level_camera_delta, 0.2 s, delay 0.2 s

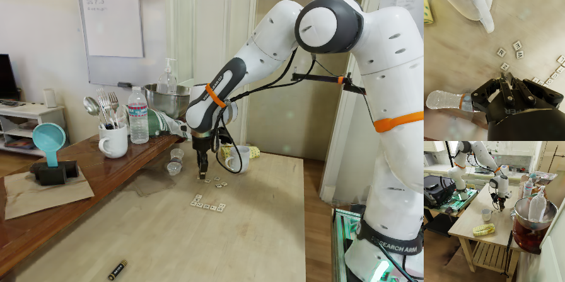R -19 486 867, 2 100 0, 17 0 -99, 18. Camera 517, 1 37 93, 100 -4 0

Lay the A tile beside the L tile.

R578493387499408501490
